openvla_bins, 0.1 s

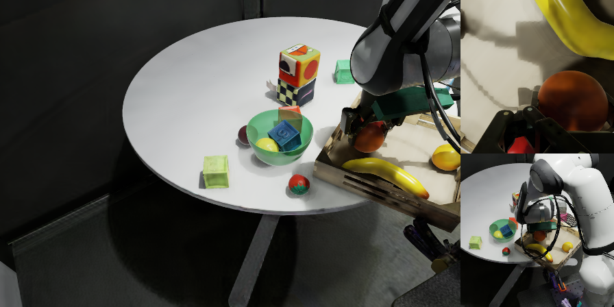R 322 -32 734, 8 70 71, -99 16 -4, 70. Camera 561, -8 -70 -71

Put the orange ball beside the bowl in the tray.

128 128 128 128 128 128 240
